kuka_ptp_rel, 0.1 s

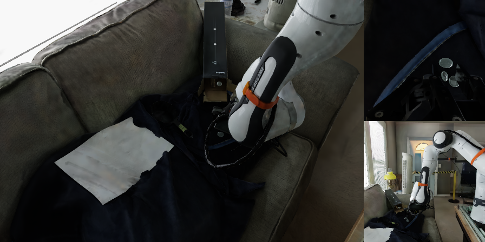R joints -19 46 4 -132 3 195 44, 534 -137 102, 30 -4 -95, 86 45 25, 29. Camera 213 398 818, 46 -48 -74, -72 -69 0

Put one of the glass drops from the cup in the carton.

PTP_REL {A1 -0.04, A2 0.44, A3 -0.01, A4 0.40, A5 -0.03, A6 0.03, A7 -0.04}
GRIP(29.5)
